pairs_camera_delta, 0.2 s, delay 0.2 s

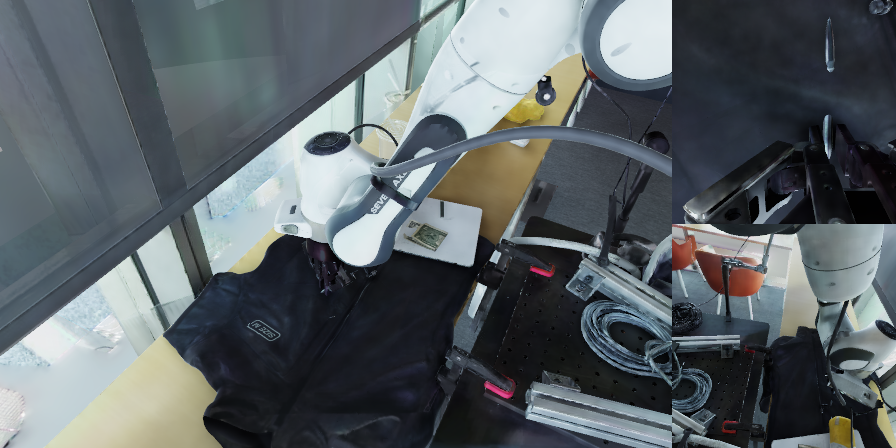R -18 125 914, -1 72 69, 61 56 -57, 15. Camera 747, 0 -72 -69

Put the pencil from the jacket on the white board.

position x=+2 y=-20 z=-16 rotation rx=+0.2 ry=+0.3 rz=-0.3 grip=-15
